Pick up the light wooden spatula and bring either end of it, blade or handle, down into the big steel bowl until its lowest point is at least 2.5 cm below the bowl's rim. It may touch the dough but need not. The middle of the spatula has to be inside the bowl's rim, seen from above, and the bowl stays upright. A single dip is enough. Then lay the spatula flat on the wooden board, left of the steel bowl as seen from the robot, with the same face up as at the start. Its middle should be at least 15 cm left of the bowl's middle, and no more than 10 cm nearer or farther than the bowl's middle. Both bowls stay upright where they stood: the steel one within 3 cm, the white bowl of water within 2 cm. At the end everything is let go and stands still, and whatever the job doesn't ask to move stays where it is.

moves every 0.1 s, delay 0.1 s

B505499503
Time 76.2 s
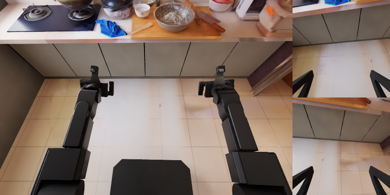C560 R579629348511556582599485497099e582603232 L442630352495557582599513497099e432603235

R497502499 B510497501
R497502499 B514496500
R498501500 B518495500
B519494500
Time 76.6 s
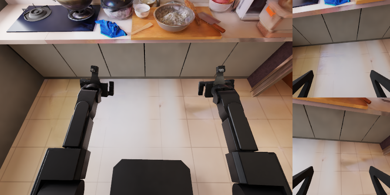C560 R579629348511556582599485497099e582603232 L442630352495557582599513497099e432603235

B520494500
B520494500
B520494500
B520494500
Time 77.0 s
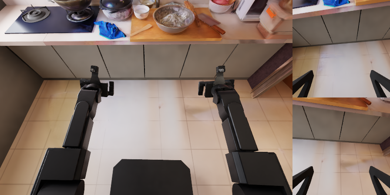C560 R579629348511556582599485497099e582603231 L442630352495557582599513497099e432603235

B519494500
B519494500
B519494500
B519494500
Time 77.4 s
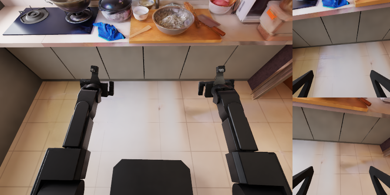C560 R579629348511556582599485497099e582603232 L442630352495557582599513497099e432603235

B520494500
B520494500
B520494500
B520494500
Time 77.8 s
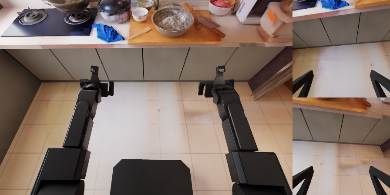C560 R579629348511556582599485497099e582603231 L442630352495557582599513497099e432603235

B519494500
B519494500
B519494500
B519494500
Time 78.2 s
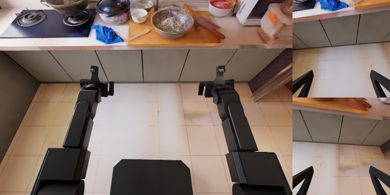C560 R579629348511556582599485497099e582603232 L442630352495557582599513497099e432603235

B520493500
B520493500
B520493500
B520494500
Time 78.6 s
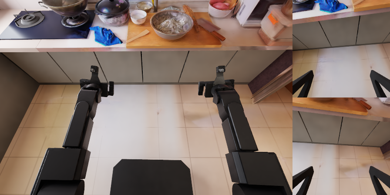C560 R579629348511556582599485497099e582603231 L442630352495557582599513497099e432603235

B520494500
B519494500
B519494500
B519494500
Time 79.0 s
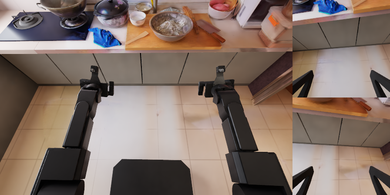C560 R579629348511556582599485497099e582603231 L442630352495557582599513497099e432603235

B519494500
B520494500
B520494500
B520494500
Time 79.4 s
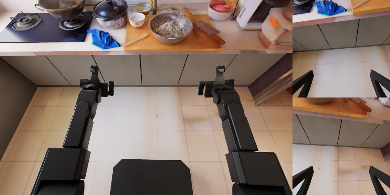C560 R579629348511556582599485497099e582603231 L442630352495557582599513497099e432603235

B520494500
B520494500
B519494500
B519494500
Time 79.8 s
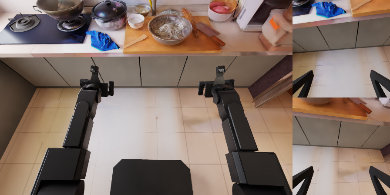C560 R579629348511556582599485497099e582603231 L442630352495557582599513497099e432603235

B519494500
B519494500
B520494500
B520494500
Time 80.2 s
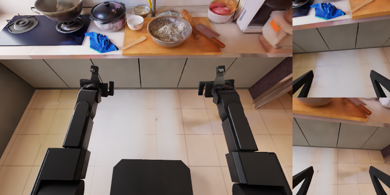C560 R579629348511556582599485497099e582603232 L442630352495557582599513497099e432603235

B520494501
B520494500
B520494500
B519494500
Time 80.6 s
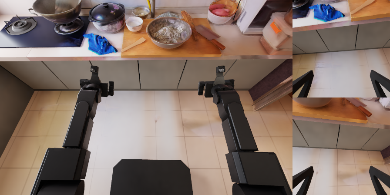C560 R579629348511556582599485497099e582603231 L442630352495557582599513497099e432603235

B519494500
B519494500
B519494500
B520494500
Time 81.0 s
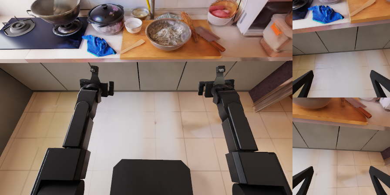C560 R579629348511556582599485497099e582603232 L442630352495557582599513497099e432603235

B520494500
B520494500
B520493500
B519493500
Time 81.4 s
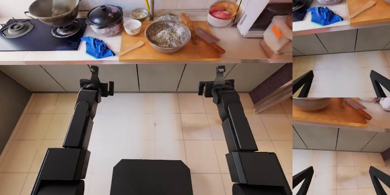C560 R579629348511556582599485497099e582603231 L442630352495557582599513497099e432603235

B519494500
B519494500
B520494500
B520494500
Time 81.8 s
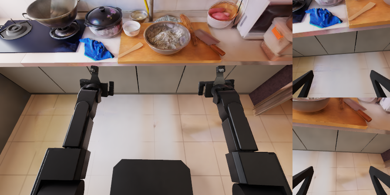C560 R579629348511556582599485497099e582603232 L442630352495557582599513497099e432603235

B520494500
B520494500
B519494500
B519494500
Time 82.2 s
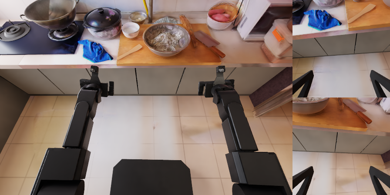C560 R579629348511556582599485497099e582603231 L442630352495557582599513497099e432603235

B519494500
B519494500
B520494500
B520494500
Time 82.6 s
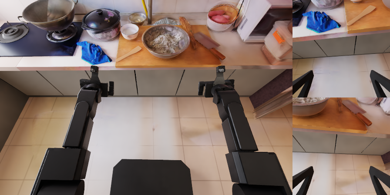C560 R579629348511556582599485497099e582603232 L442630352495557582599513497099e432603235

B520494500
B520494500
B520494500
B519494500
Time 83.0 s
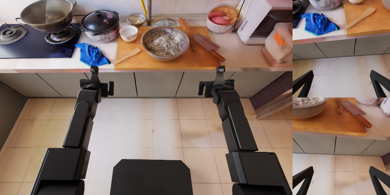C560 R579629348511556582599485497099e582603231 L442630352495557582599513497099e432603235

B519493500
B519493500
B519494500
B520494500
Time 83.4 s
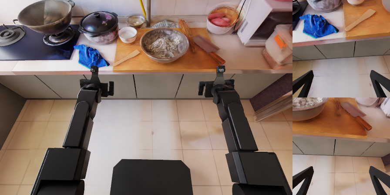C560 R579629348511556582599485497099e582603232 L442630352495557582599513497099e432603235

B520494500
B520494500
B520494500
B520494500
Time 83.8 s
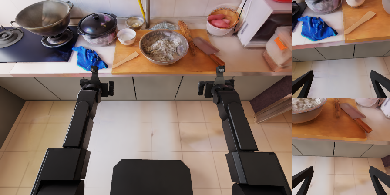C560 R579629348511556582599485497099e582603231 L442630352495557582599513497099e432603235

B519494500
B519494500
B519494500
B519494500
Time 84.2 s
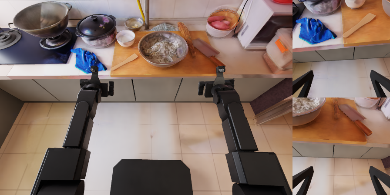C560 R579629348511556582599485497099e582603232 L442630352495557582599513497099e432603235

B520494500
B520494500
B520494500
B520494500
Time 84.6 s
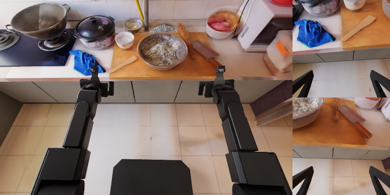C560 R579629348511556582599485497099e582603231 L442630352495557582599513497099e432603235

B520494500
B519494500
B519493500
B519493500
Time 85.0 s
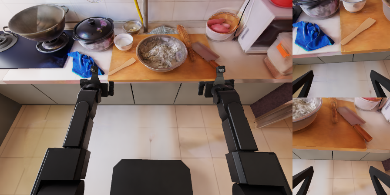C560 R579629348511556582599485497099e582603231 L442630352495557582599513497099e432603235

B519493500
B520494500
B520494500
B520494500
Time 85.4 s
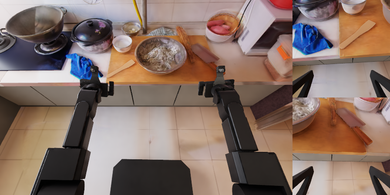C560 R579629348511556582599485497099e582603231 L442630352495557582599513497099e432603235

B520494500
B520494500
B520494500
B519494500
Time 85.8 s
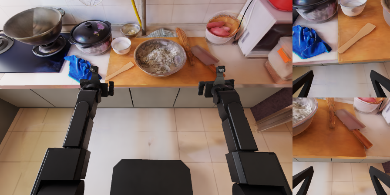C560 R579629348511556582599485497099e582603231 L442630352495557582599513497099e432603235

B519494500
B519494500
B519494500
B520494500
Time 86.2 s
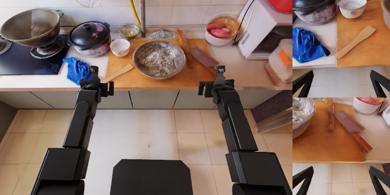C560 R579629348511556582599485497099e582603232 L442630352495557582599513497099e432603235

B520494500
B520494500
B520494500
B520494500
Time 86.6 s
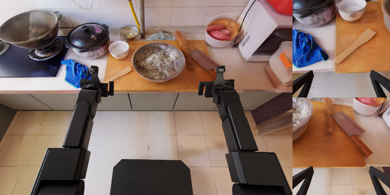C560 R579629348511556582599485497099e582603231 L442630352495557582599513497099e432603235

B519494500
B519494500
B519494500
B519494500
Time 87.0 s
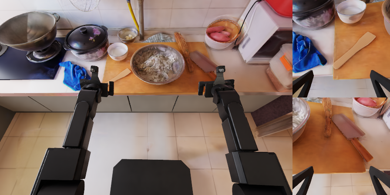C560 R579629348511556582599485497099e582603232 L442630352495557582599513497099e432603235

B520494500
B520494500
B520494500
B520494500
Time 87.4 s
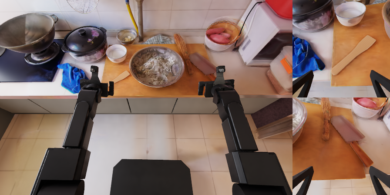C560 R579629348511556582599485497099e582603231 L442630352495557582599513497099e432603235

B519494500
B519494500
B519494500
B519494500
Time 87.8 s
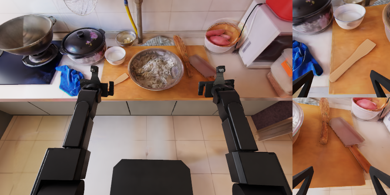C560 R579629348511556582599485497099e582603232 L442630352495557582599513497099e432603235

B520494500
B520493500
B520493500
B520493500
